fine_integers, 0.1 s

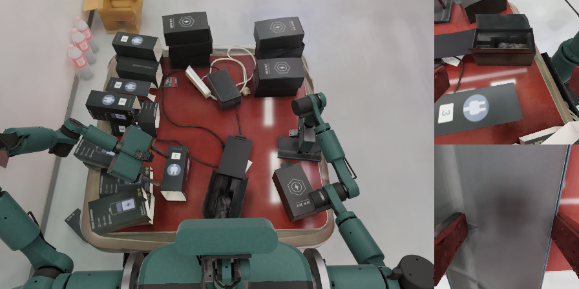R 549 -319 26, -5 2 -100, 99 -12 -5, 58. L 359 186 247, -20 -74 -64, -96 27 0, 86. Camera -38 11 1183, 46 0 -89, -2 -100 -1
54937,-31947,2642,-23177,-20436,366,5838,35938,18643,24730,14293,-18798,6717,8563

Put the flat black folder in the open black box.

54846,-31978,4014,-23420,-20636,43,5298,35953,18629,24728,14298,-18798,6720,8582
